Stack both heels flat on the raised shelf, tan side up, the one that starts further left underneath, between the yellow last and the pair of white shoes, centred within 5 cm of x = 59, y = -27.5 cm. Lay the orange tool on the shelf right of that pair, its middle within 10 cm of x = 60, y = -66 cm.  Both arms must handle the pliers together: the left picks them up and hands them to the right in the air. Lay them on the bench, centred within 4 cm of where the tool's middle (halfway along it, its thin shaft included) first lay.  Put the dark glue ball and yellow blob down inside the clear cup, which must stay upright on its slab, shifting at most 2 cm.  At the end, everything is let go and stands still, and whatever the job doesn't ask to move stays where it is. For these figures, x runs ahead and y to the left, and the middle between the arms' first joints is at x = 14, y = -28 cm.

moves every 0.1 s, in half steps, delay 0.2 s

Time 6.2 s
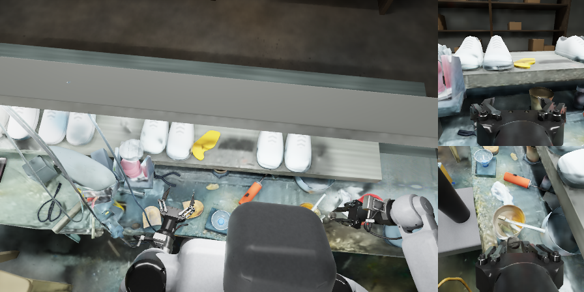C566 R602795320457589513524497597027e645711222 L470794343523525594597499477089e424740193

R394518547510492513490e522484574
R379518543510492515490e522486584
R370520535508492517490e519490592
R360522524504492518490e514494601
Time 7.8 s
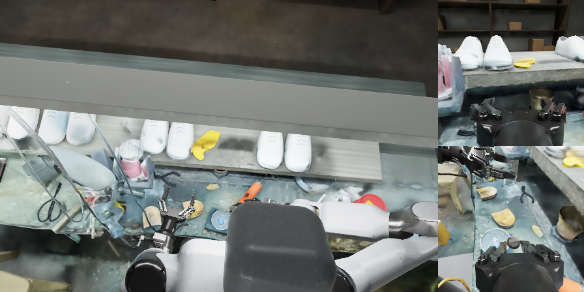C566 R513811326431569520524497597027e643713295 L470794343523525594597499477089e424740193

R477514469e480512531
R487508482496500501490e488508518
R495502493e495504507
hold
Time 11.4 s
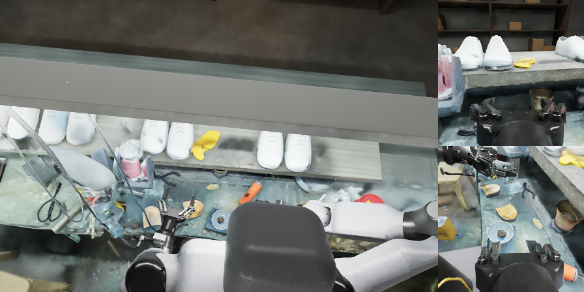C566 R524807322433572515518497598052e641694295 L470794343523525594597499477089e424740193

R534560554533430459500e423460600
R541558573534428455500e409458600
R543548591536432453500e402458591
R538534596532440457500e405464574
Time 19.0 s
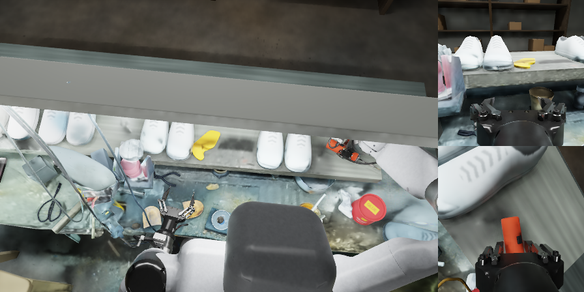C566 R615782378503596528558475577038e623651287 L470794343523525594597499477089e424740193

R499504496498500500523
R499502496498500500519
R501504494498500500505
R499504494
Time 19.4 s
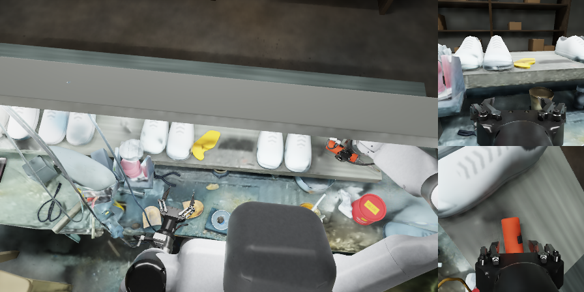C566 R616784378503596528558475578058e622651289 L470794343523525594597499477089e424740193

R499504494
R499504496
R498480488
R495456480
R476432461502500500505e464442446
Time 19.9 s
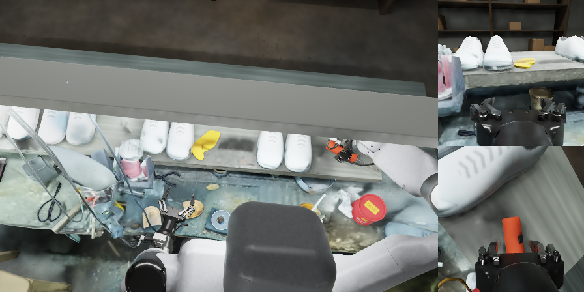C566 R615783376503596527558477578060e620648287 L470794343523525594597499477089e424740193

R459426437502500500505e450430430
R445426423500498498509
R442432417500500500507
R438434416500500500510
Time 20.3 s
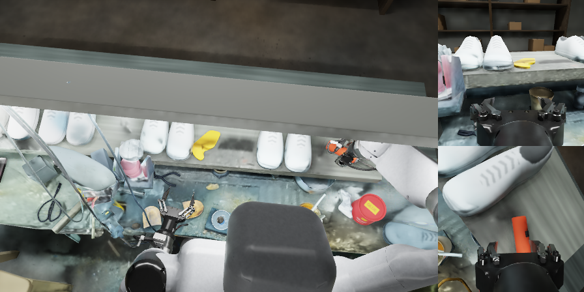C566 R610771368503596528558476577065e615640277 L470794343523525594597499477089e424740193

R440436416500500500507e418444406
R463462451500498500505e430458449
R494488483
hold
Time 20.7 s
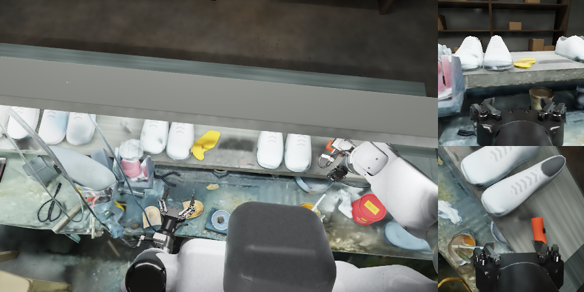C566 R598758352503596528558476578075e605631260 L470794343523525594597499477089e424740193

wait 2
Le496500503
L498498502500500498500e487498506
L499496504499500494500e474496514
L497494508499500490500e461494522
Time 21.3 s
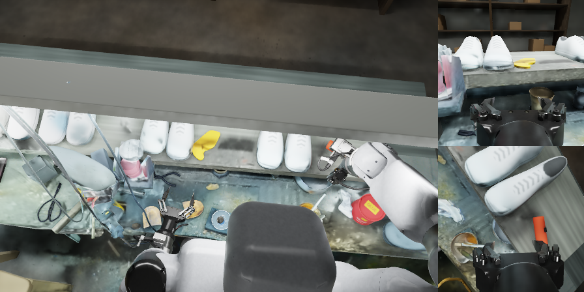C566 R598757351503596527558476578076e602629258 L470795343523526594597498477089e422740194

L495494511496500488500e448492530
L496496513494500489500e437490539
L494496515494502487500e430486548
L496498515492502485500e425482557
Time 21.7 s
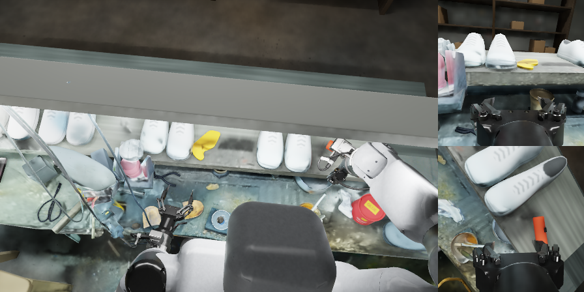C566 R598757351503596527558476578076e602629258 L468794345524527593597490478089e413738200

L492504515490500487500e420478566
L494510517486500486500e420474576
L496518515482500486500e421470586
L494522515480500489500e425464595
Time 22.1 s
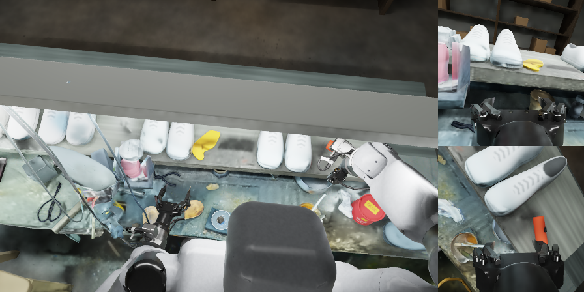C566 R598757351503596527558476578076e602629258 L467796347526531591595478480089e400735210

L493528511477498491500e428458603
L493534507473498494500e437454610
L496538501471498496500e445450615
L492542497470498500500e454448618
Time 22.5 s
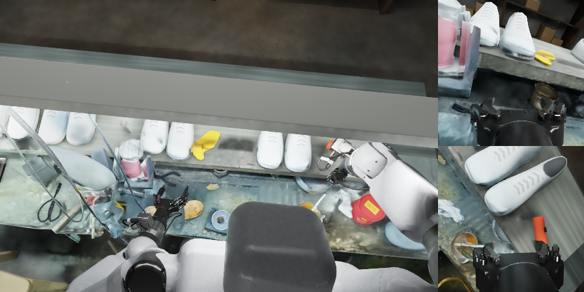C566 R598757351503596527558476578076e602629258 L464802349527544585594467487089e385727230

L490546489468498502500e464444620
L484546486469498506500e475442621
L479544481467496511500e486442619
L476542475467496513500e496442616
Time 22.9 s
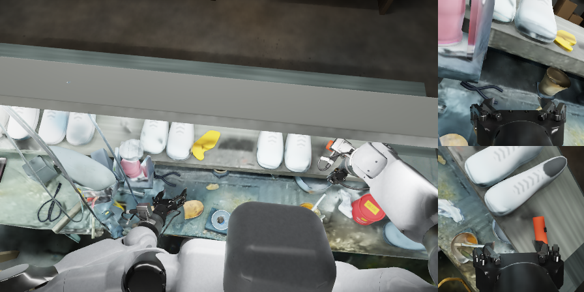C566 R598757351503596527558476578076e602629258 L461814346524566571594465500089e377715256

L473538469470496514500e505442610
L467534464470496516500e513444603
L466528462472496518500e519452592
L465522465475496520500e524456583
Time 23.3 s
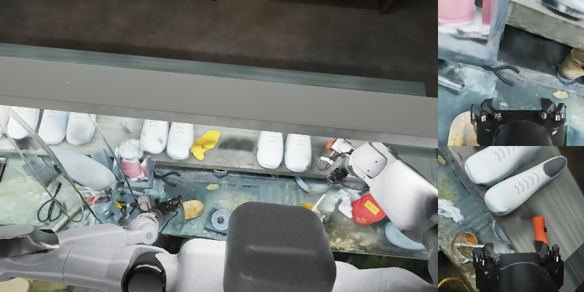C566 R598757351503596527558476578076e602629258 L455822341515581557596474511089e376705276

L465516467478498519500e527458577
L468510470482498517500e528462567
L468506472484496516500e526468553
L473502480488498514500e522474541
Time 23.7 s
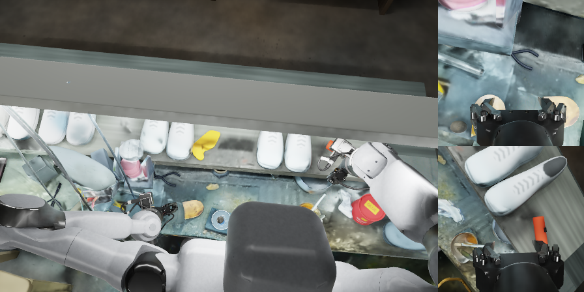C566 R598757351503596527558476578076e602629258 L448826333502591541598490518089e380696292

L484500486491500509500e516480530
L489500491495500505500e511488519
L495500497e505494507
hold
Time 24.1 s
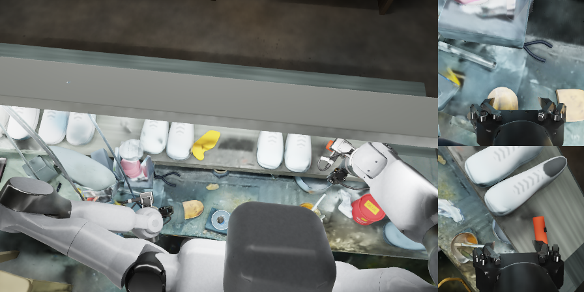C566 R598757351503596527558476578076e602629258 L443827329493594533598500520089e384692300

hold
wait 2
L487508494
L475518483500498502500
L467530478
